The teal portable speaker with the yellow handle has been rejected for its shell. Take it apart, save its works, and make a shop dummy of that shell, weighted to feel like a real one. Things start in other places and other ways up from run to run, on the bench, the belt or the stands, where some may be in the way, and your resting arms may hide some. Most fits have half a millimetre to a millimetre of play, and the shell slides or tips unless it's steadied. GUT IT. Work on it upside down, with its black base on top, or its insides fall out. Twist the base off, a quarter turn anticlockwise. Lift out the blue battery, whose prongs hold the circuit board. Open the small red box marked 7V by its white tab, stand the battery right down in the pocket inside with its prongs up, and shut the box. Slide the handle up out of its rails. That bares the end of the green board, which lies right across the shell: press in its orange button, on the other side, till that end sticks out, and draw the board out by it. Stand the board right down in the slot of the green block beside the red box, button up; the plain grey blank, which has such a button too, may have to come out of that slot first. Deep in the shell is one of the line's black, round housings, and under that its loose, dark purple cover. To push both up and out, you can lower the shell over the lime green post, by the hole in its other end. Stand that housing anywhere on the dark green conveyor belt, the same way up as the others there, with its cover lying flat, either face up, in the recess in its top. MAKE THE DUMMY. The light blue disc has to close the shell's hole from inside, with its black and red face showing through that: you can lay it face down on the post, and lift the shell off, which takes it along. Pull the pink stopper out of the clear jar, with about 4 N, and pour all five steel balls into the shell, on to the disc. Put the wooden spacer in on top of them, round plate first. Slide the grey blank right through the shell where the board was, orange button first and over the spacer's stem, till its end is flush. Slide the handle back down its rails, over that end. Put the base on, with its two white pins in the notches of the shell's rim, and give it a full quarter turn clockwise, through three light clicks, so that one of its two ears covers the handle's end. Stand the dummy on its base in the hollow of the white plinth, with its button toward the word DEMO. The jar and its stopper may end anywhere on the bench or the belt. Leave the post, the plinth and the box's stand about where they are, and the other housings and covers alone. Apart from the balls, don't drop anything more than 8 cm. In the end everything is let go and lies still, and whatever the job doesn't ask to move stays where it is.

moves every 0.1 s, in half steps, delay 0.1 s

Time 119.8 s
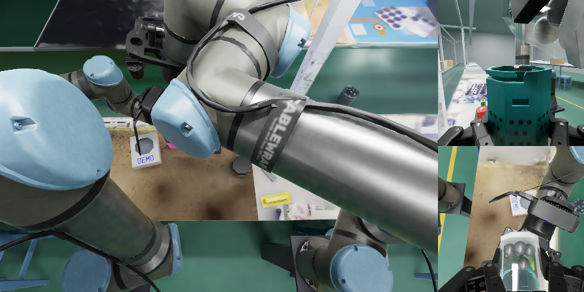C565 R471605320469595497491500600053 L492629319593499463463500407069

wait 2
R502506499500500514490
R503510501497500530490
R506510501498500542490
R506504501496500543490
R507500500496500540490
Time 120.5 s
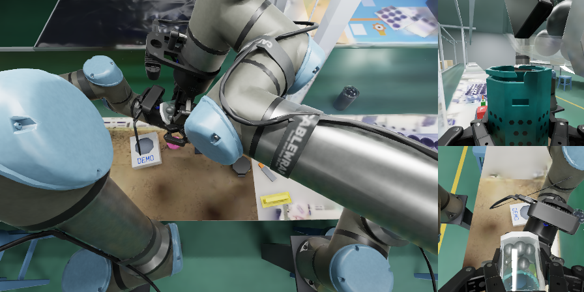C565 R471606320452588496491500600053 L492629319593499463463500407069

R507496500496500535490
R506492501498500532490
R506490501498500527490
R507490500499500524490
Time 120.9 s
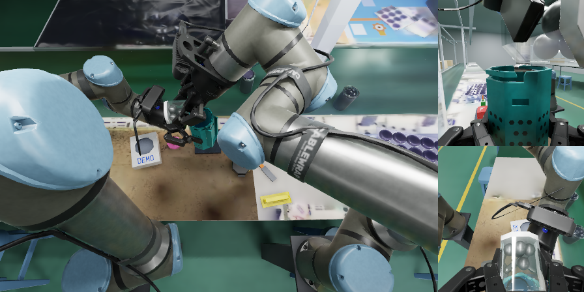C565 R472606320434575494491500600053 L492629319593499463463500407069

R507490500499500524490
R507490500499500524490
R508490502498500523490
R508492502498500523490
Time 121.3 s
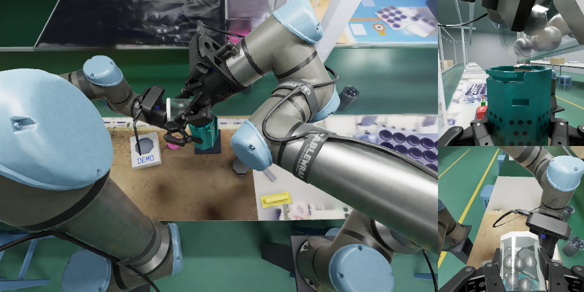C565 R473604320423563493491500600053 L492629319593499463463500407069

R508494502498500523490
R507494500498500523490
R507494500498500523490
R508496502498500523490
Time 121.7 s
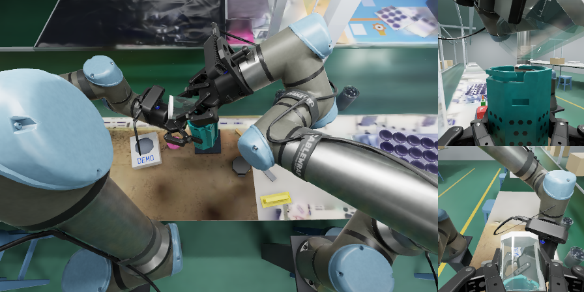C565 R474602320415551492491500600053 L492629319593499463463500407069

R508496502498500523490
R508496502498502523490
R508494502498502523490
R510496501497500521490
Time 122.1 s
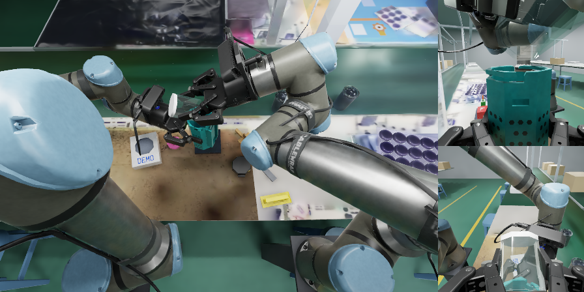C565 R475601320408538492491500600053 L492629319593499463463500407069

R510496501497500521490
R507500500498500513490
hold
hold
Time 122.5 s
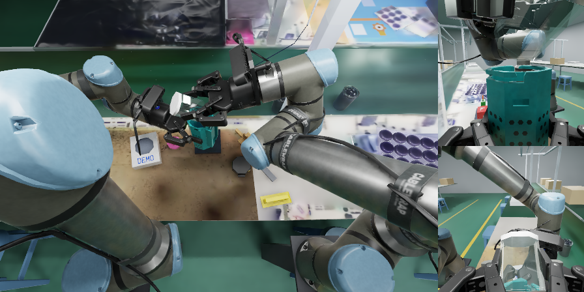C565 R476600320404528491491500600053 L492629319593499463463500407069

hold
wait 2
R513498502500502486490
R523496502502502468490
R539490502502502447490
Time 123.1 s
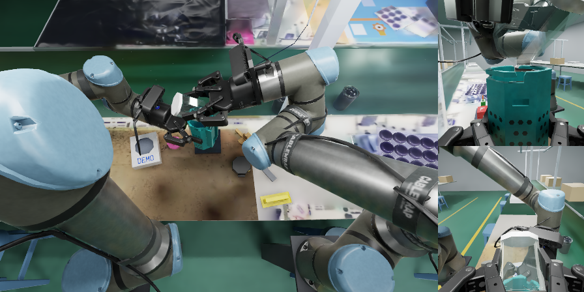C565 R478601321406533492492501600053 L492629319593499463463500407069

R547488499504502434490
R557486500505504424490
R559486501505504421490
R559486501504504420490
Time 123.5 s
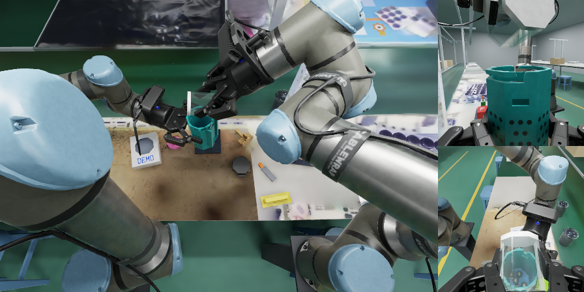C565 R487599321428569495495502600053 L492629319593499463463500407069

R559486501504504420490
R557486500506504426490
R552490503505504431490
R539490502503504448490
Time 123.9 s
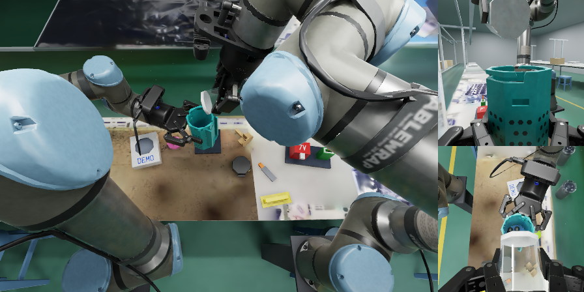C565 R498597321470595499498501600053 L492629319593499463463500407069

R527492502502502461490
R513498499500502481490
R503500501499500491490
hold
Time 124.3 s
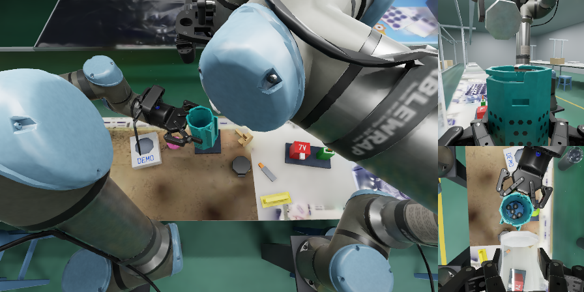C565 R503596322491600500500500600053 L492629319593499463463500407069

hold
hold
hold
R509524488506488494490 L491510485
R519550474511476488490 L480520468
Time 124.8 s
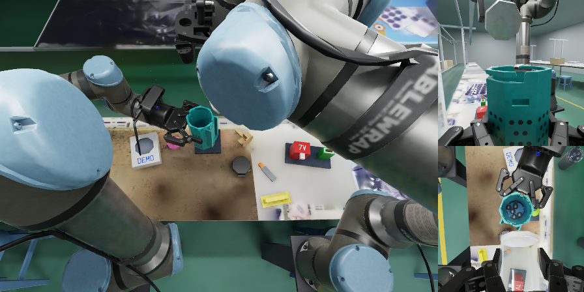C565 R503596321492600500499500600053 L492629319593499463463500407069

R535588457522458479490 L473528456
R540606451526450474490 L473528456
R542624443530440469490 L473528456499500498490
R538628444532438468490 L473528456
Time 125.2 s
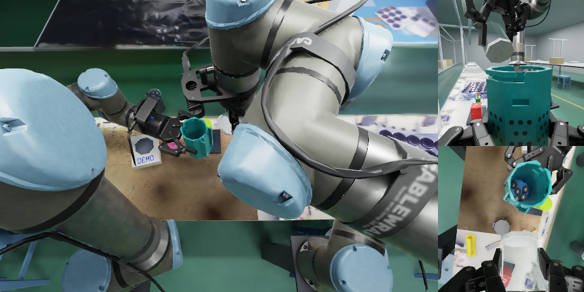C565 R509612314504599513473488595053 L487633312593499463463500407069

R530632446534434467490 L475526459
R525634449536432466490 L476526461
R508636455536430463490 L485516476
R495636458538428462490 L493508488
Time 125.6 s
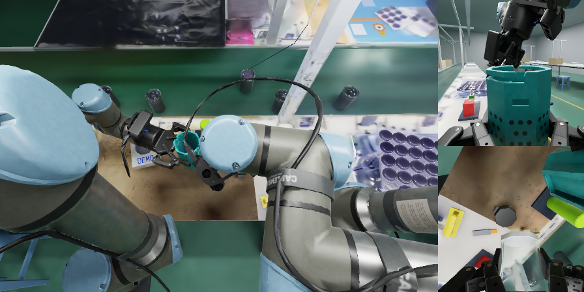C565 R514637304514591538433480572053 L483638305593499463463500407069

R468632471538428462490
R449626482538428462490
R435624491536432463490
R435620493534434467490
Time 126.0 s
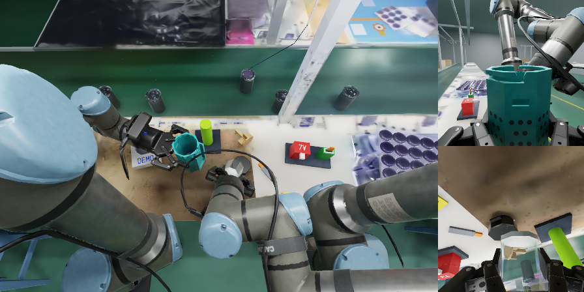C565 R509658299511578561407486535053 L482638304593499463463500407069

R452600495523454476490
R468580498516470483490
R487552498507488493490
R496536500503494498490
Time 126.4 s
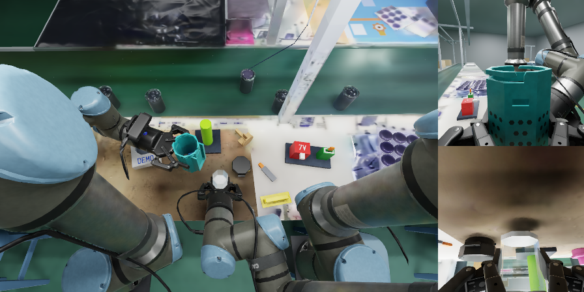C565 R499678298501565576400499501053 L482638304593499463463500407069

R500514500
R501506502
R503500501501500497519
R503500501501500497519
